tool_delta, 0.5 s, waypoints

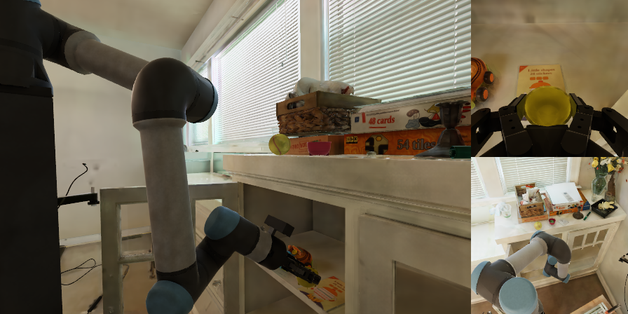R 181 326 591, 78 57 26, 35 -4 -94, 54. Camera 21, 0 3 100, 100 2 0

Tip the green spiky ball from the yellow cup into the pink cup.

R501489568502499504460
